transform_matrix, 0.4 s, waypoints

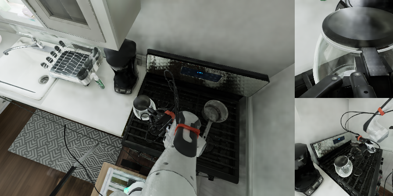R 466 68 181, 44 77 -47, 87 -50 0, 21. Camera 248 16 902, 38 12 -92, 29 -96 -1
matrix: 0.233 0.869 0.437 0.466 0.405 -0.496 0.768 0.068 0.884 -0.002 -0.468 0.181; gripper: 0.021

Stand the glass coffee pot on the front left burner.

matrix: 0.230 0.872 0.432 0.411 0.406 -0.489 0.772 -0.002 0.884 -0.002 -0.467 0.182; gripper: 0.000
